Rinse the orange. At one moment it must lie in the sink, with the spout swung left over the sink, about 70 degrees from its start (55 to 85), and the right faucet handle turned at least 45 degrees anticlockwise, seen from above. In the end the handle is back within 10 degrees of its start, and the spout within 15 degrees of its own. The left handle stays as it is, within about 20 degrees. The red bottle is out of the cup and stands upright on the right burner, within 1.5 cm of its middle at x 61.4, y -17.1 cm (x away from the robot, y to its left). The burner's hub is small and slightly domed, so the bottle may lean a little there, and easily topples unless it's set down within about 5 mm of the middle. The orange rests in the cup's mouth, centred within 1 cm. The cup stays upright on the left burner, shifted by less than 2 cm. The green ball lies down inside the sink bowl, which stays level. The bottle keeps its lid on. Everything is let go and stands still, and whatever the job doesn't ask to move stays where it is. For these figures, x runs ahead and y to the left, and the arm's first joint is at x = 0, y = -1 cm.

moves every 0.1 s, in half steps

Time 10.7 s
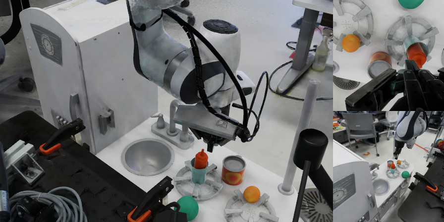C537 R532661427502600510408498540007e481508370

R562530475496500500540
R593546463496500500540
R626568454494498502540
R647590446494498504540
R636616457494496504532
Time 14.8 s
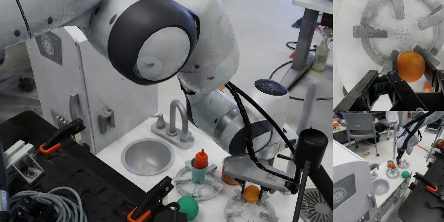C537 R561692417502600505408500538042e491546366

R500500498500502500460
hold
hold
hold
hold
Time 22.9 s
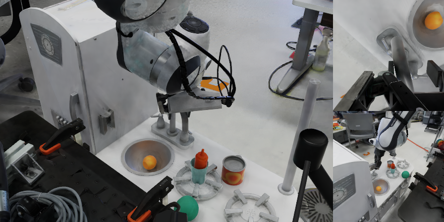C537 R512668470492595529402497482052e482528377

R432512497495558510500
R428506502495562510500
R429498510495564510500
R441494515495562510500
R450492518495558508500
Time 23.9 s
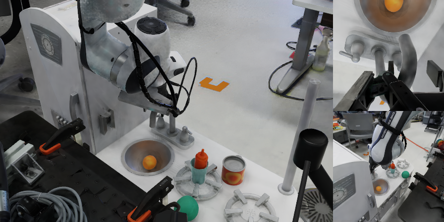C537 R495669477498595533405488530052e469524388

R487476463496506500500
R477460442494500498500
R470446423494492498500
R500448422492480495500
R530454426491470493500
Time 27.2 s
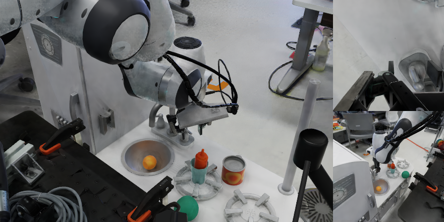C537 R523688471507598516404511474052e474550385

R498498498
R512496497
R528494496
R532494499500494500500
R534494503500488498500
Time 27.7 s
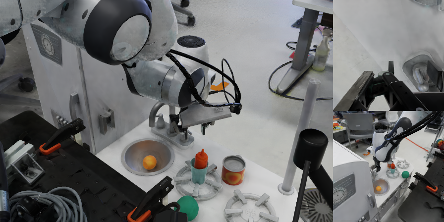C537 R526687471507599515404510474052e474550384

R525498512500472496500
R518502520498458494500
R514506529499440492500
R515508535499428490500
R517508541499422488500
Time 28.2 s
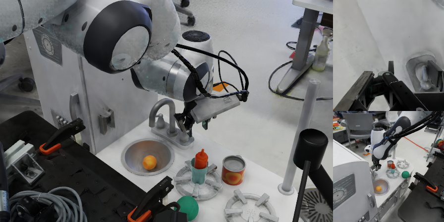C537 R528685474506599514415512448052e474554383

R519508544499418486500
R517508541499424486500
R513510539501432486500
R514510531501448488500
R512510525503460490500
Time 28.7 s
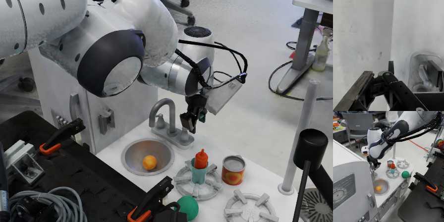C537 R528685479505599514443514419052e471562383

R511508517503472492500
R511508513503482492500
R511506507502488494500
R509506507502492494500
R508504505502492496500
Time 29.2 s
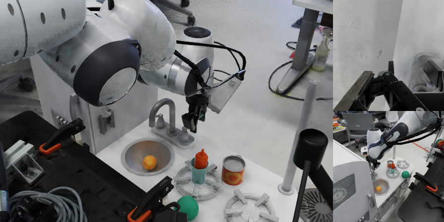C537 R529686480506599515449516416052e470565383

R508504505502492496500
R506504504502494498500
R506504502
R504502500
hold
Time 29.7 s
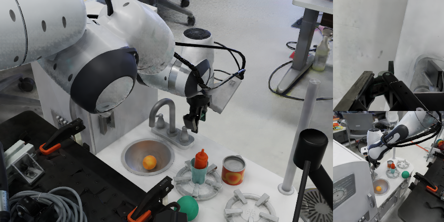C537 R529686481507598516451517414052e469568382

hold
hold
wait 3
R487504487498498500500
R476506476498494500500
R463510463498492498500
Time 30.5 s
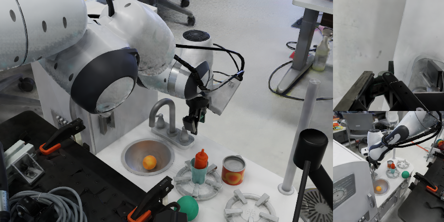C537 R528688480506599516453517413052e469567382

R456508454500492498500
R464500453498500500500
R473494456498510502500
R485486461500526504500
R491484465502540504500
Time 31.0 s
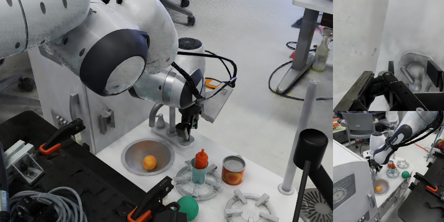C537 R523690476506598516452517414052e473559382

R491484467501556508500
R489486465503568510500
R485484467503576510500
R482484468505580510500e488434525
R480484470503574510500
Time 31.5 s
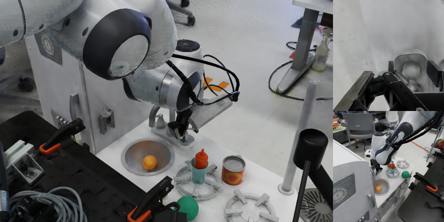C537 R521690473506598517422515439052e474554383

R478484472503568510500
R478484476501554508500
R480486478502542506500
R483486483500528502500
R487486485500520500500
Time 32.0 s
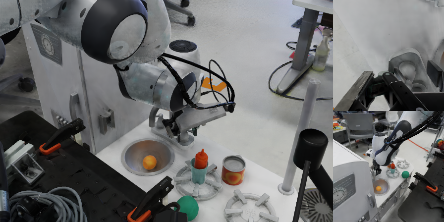C537 R519690472505599516409511460052e472551385

R493486487500514500500
R497486486500512500500
R503486484500510498500
R505486484500510498500
R501490484500508498500
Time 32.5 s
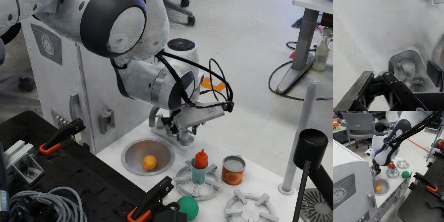C537 R519688472506598517408512464052e472549386

R495496484
R489504485
R491506489
R494506496
R498504500
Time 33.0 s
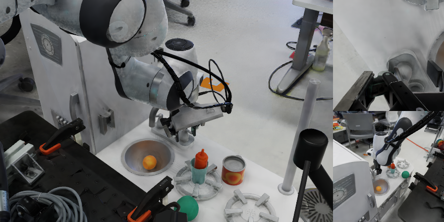C537 R518688469507598516407512466052e472546387

R500502504
R500502504
R500502504
R502502504
R502502504
R502502504
R502502504
R502502504
R502502504
R512490505
R524476506500502500500
R524442500500510504500
R521410490502518506500
R497378466505528516500
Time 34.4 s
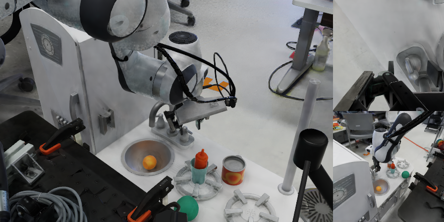C537 R522681472508598519405513470052e473541386

R468356443506534527500
R427368438509542533500
R399386438511546533500
R361424453510554527500
R334456467508560523500
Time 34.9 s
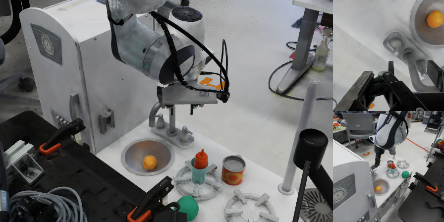C537 R512663468498597526400499499052e475520382

R337478481507558519500
R352488488507554515500
R404498498505542510500
R452506504502532506500
R503518514500520504500
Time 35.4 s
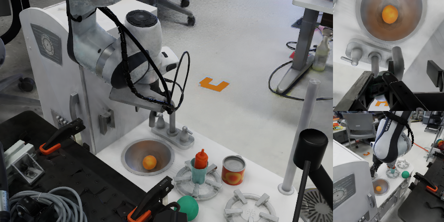C537 R489663470498595530404490526052e467515387

R538530525500512502500
R548538530500506500500
R546544532
R535540519498496502500
R525530508498488502500
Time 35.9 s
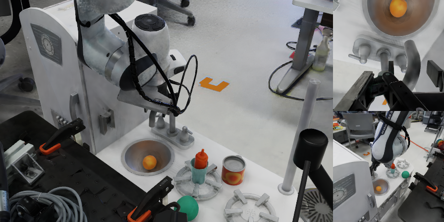C537 R496667473500595531405490530052e468520388

R533520493496472498500
R542512479496460496500
R556508474496448494500
R566508475498442494500
R573508486498440494500
